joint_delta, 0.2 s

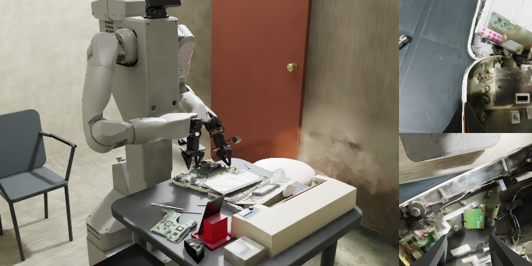R joints -43 -31 90 114 43 -6 84, 288 34 61, -6 2 -100, 20 98 1, 43. L joints -36 23 -7 -124 56 34 -36, 341 221 32, 61 -7 -79, 23 -94 26, 3. Camera 1668 -1191 894, -69 64 -34, 68 74 0

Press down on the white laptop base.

R492514504496509494504499 L500500498500501502501497
